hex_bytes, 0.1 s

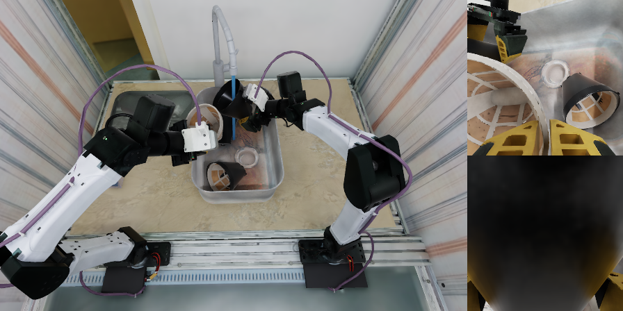R 37 644 538, -77 51 37, 32 -19 93, 77. L -81 554 350, 61 68 41, 16 40 -90, 3. Camera 849, -1 87 49, 100 1 0

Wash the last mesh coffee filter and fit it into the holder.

7EC7FB80D8117EC8009DE7FE8027FB800800800FFF
